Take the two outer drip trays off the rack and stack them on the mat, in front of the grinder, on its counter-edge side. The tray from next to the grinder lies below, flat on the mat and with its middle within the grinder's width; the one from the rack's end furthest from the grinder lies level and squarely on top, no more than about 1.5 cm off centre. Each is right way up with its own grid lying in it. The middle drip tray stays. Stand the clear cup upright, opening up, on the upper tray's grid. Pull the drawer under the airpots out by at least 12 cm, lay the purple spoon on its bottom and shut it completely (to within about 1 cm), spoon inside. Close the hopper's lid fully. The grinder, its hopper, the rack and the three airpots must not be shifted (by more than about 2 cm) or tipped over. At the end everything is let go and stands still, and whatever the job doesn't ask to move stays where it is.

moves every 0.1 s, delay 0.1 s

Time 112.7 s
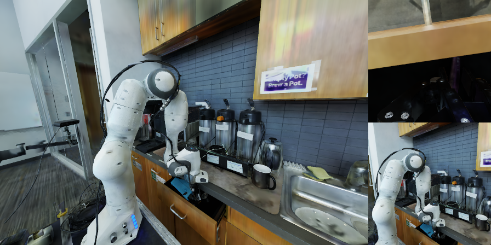C511 R509651391500600500438500578028e474484376

hold
hold
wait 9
R499483498
R500466496500499501500
R502440491502497503500
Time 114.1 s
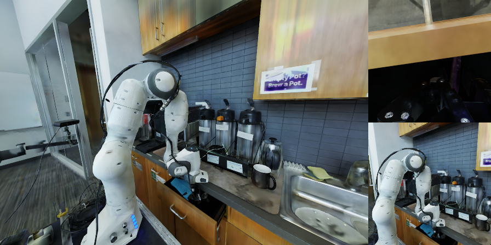C511 R509651391500600500437500578028e471482374

R504414486503496504500
R503409468510492508492
R500413451515489512492
R488442435521489516489
R481469426525490520500
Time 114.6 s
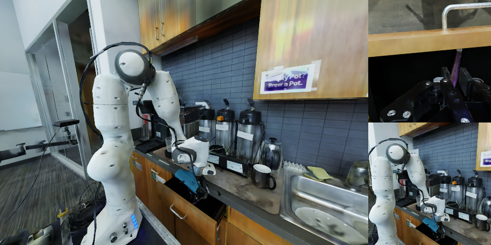C511 R510631381488599506431487571020e455473364

R483504437523494517500
R489530453519498513500
R501543479514499508500
R507549497510499505500
R519538513510499500500
